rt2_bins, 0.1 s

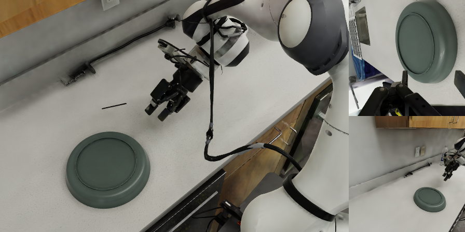R 513 -135 319, 16 81 -56, -11 -55 -83, 68. Camera 41 302 1113, 42 -46 -78, -74 -67 0

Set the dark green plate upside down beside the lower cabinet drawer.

0 128 128 128 128 128 128 58
